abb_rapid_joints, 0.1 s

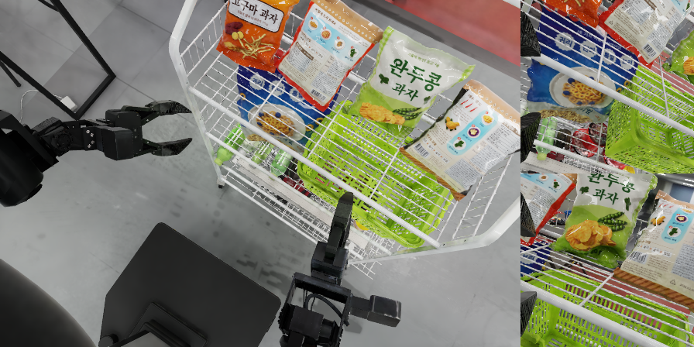R joints 34 -20 5 -116 -88 -3 -4, 398 -246 81, 94 12 -32, -27 -33 -90, 53. L joints 28 29 -10 -130 -33 20 -30, 369 128 75, 69 -45 -57, -73 -38 -57, 54. Camera 191 -163 749, 24 15 -96, 52 -85 0
T_ROB_R: MoveAbsJ [34.0,-19.7,4.6,-116.3,-88.3,-3.4,-3.6], vmax, fine, tool0;
T_ROB_R: g_MoveTo 53.5;
T_ROB_L: MoveAbsJ [28.5,29.1,-10.4,-129.7,-32.7,20.1,-30.2], vmax, fine, tool0;
T_ROB_L: g_MoveTo 53.6;

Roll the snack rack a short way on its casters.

T_ROB_R: MoveAbsJ [33.6,-21.5,4.7,-115.8,-95.4,-4.1,-3.9], vmax, fine, tool0;
T_ROB_R: g_MoveTo 52.2;
T_ROB_L: MoveAbsJ [26.9,29.6,-14.9,-127.9,-41.8,20.7,-25.7], vmax, fine, tool0;
T_ROB_L: g_MoveTo 52.4;
